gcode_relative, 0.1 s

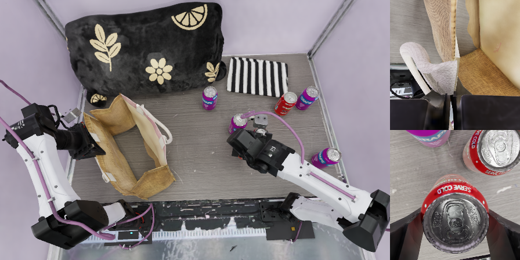R 222 -160 132, 58 -14 -80, -21 -98 2, 66. L 211 355 212, 23 -32 -92, 36 -85 38, 3. Camera -1 36 910, 37 0 -93, -4 -100 -2

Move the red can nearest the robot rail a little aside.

T1 G91 G1 X-0.1 Y0.2 Z-4.0 A0.0 B0.0 C0.0 S49.7
T2 G91 G1 X0.0 Y0.0 Z0.0 A0.0 B0.0 C0.0 S0.0
